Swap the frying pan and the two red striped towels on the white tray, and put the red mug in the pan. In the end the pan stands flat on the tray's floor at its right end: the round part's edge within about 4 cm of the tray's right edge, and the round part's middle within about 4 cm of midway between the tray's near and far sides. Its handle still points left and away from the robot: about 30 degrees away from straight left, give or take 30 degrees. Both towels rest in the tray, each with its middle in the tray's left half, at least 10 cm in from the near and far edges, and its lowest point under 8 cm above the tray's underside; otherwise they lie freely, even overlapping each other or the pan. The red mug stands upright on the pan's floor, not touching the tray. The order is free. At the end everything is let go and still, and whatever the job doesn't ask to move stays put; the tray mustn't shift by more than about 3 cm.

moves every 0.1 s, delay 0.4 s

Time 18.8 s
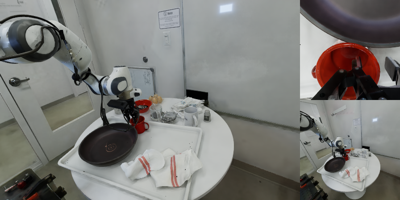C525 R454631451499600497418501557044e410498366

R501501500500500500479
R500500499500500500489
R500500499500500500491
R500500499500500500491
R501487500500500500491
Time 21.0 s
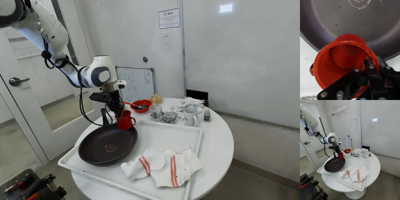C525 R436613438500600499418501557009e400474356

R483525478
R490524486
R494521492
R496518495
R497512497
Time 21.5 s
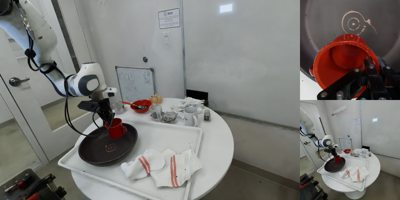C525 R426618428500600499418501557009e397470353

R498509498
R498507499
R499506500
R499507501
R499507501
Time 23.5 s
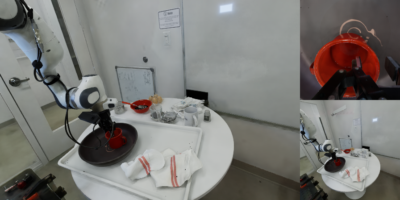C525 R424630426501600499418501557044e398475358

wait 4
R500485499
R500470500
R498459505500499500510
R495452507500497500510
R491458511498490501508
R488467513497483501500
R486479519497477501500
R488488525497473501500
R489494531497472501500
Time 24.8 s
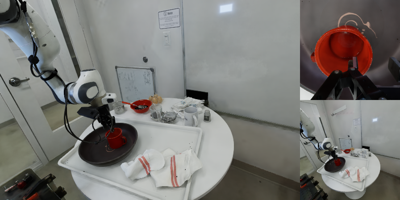C525 R424621430501600502417500555055e397472356

R490498535497472501500
R491501537497472501500
R492504539497471502500
R492504539497471502500
R493504540497471502500
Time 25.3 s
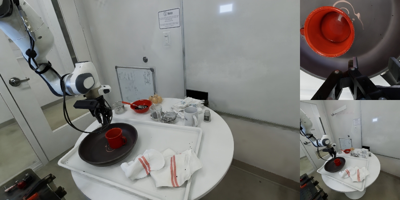C525 R418615437502600501405501533055e395470354

R497503530498479501500
R499503528498481501500
R499503525497482501500
R499502524497482502500
R500501520497486502500
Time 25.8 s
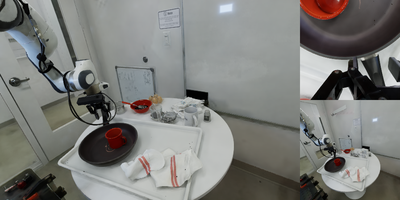C525 R413615449502600501400502501055e396475359

R501501518498488502500
R502500515498489501500
R501500514498489501500
R501500513497489501500
R500500513497490502500
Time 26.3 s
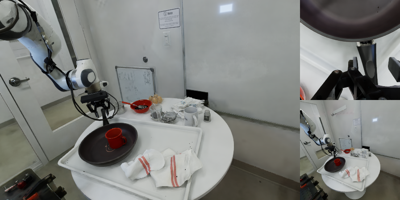C525 R410616457502600501402502482055e396480363

R501500513498490502500
R501500512498490502500
R502500509498492501500
R503500506498495501500
R504499504498496501500
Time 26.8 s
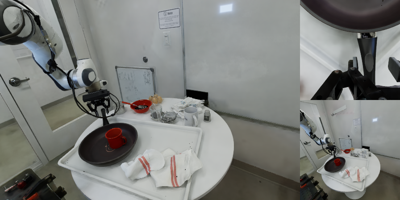C525 R409616461502600501404502472055e396483364

R504499503497497502500
R504499503497497502500
R504499503498497502500
R503499503499497501500
R502500502
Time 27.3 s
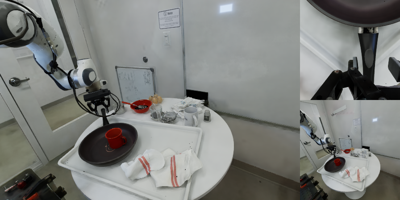C525 R409616463502600501405502469055e397484365

hold
hold
hold
hold
hold
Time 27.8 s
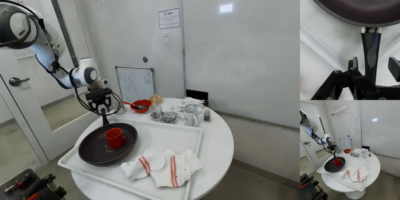C525 R410616463501600500406501466055e398485365

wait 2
R496507503
R492514506
R490525509
R489531512500499500500
R492527512
R495526511
R499523510
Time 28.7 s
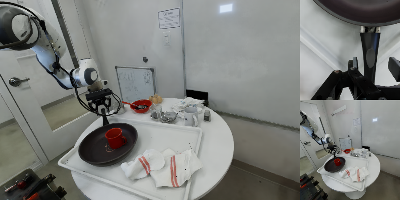C525 R409618464500600499406500465055e398488366

R501520509
R502516509
R502514509503500498500
R502512509503500498500
R502512508503500497500
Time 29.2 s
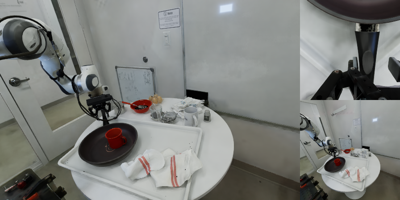C525 R406626465499600497407498464055e398494369

R502512508503500497500
R502513507503500497500
R503511507503500497500
R503508507503500497500
R504505507503500497500
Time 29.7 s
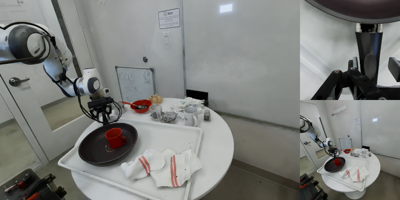C525 R406631465498600497406497465055e398497371

R504504507503500497500
R504503507502500497500
R503504505502500497500
R502503504501500497460
R501503502501500498460
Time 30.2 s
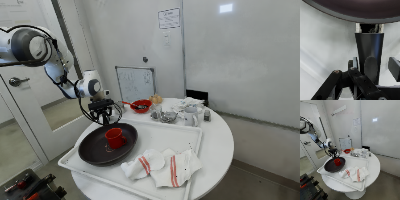C525 R405633465498600497406497465055e398499371

R501502501500501499460
R501501500500501499460
R501501500500501499469
R500501499500501500472
R500501499500501500472
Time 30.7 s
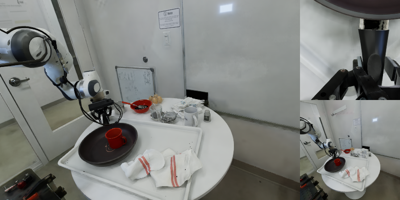C525 R406634467500600499407500464031e397500372

R502496502500495500472
R505491505500490500490
R511491512500483500490
R517490518500477500490
R524491519499476501490
R530491517499477501490
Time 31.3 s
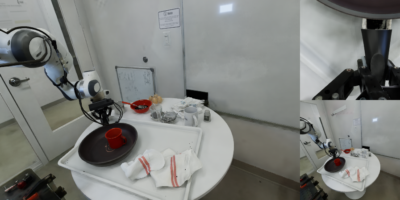C525 R406634467500600499407500464028e397500372

R533491510499482502490
R533491504499487502490
R529491500499490502490
R524491498499492502490
R517491497499493502490
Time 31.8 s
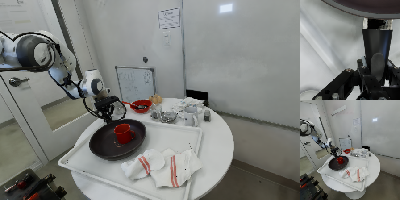C525 R411634471502600500415502447028e399504373

R513491497499494503490
R511491497499494503490
R512491497499494502490
R512491497499494502490
R513491497499494502490
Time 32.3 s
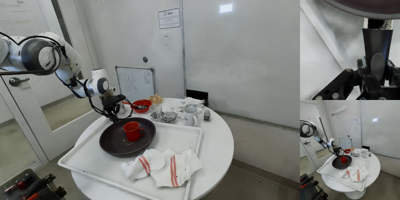C525 R420634471503600500419502442028e403506372

R511491497499494502490
R509491498499494502490
R507491498499495502490
R505491499499495502490
R504492499499495502490
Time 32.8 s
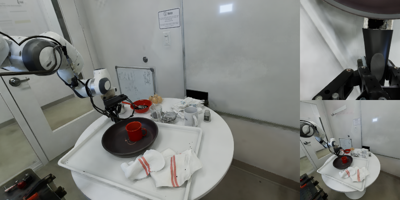C525 R424634470502600500419502441028e404506371

R504492499499495502490
R504492499499495502490
R503492500499496502490
R501494500
R499496501
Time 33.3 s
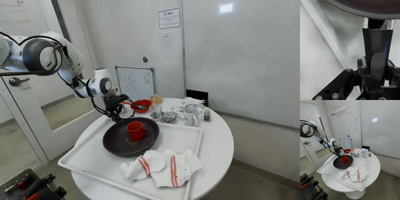C525 R424634470502600500420502440028e405506371

R496498500
R496499500
R496499500
R496499500
R497499500
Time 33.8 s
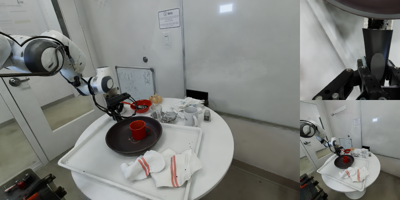C525 R426632470500600499422500437028e406506370

R497499500
R497499500
R498499500
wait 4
R500502499
R500505499
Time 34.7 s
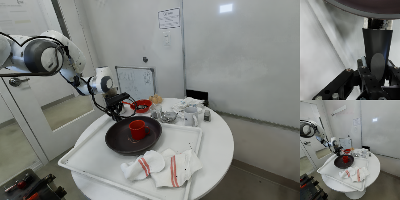C525 R425632470500600499423500436028e406506370

R500506499
R500507499
R500507499500501500530
R500507499500501500530
R500507499500501500530
R501507499500501500521
R501508498500502500512
R502508498
R501508498
R501507499
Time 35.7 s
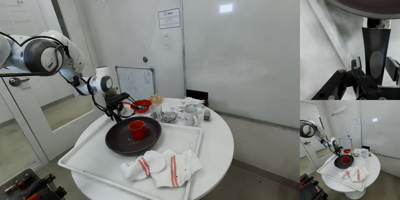C525 R425632470500600499423500436050e406506371

R500506500
R500504501
R500502502
R501500503
R501499504
